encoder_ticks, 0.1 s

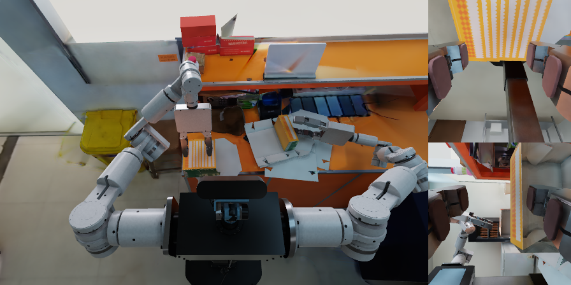R joints -36 38 133 37 43 102 -63, 568 -370 157, 28 96 -5, -1 -5 -100, 101. L joints -157 -103 137 -74 -69 129 -80, 399 131 182, -31 0 -95, 1 -100 0, 102. Camera -125 28 1280, 47 2 -88, 0 -100 -2
1638,2484,3561,2473,2539,3205,1333,101,260,871,3611,1210,1260,3515,1136,102

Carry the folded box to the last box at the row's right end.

1611,2513,3577,2443,2555,3224,1336,100,269,875,3613,1193,1257,3517,1124,102
